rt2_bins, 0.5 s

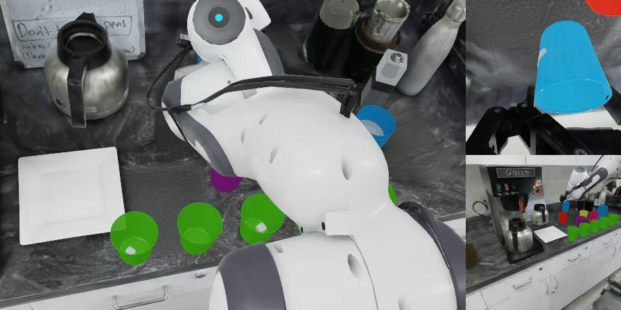R 835 -77 158, 58 -22 -78, 36 93 0, 73. Camera 178 164 854, 49 -26 -83, -24 -96 15

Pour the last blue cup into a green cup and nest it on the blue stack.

0 82 145 146 128 128 114 158
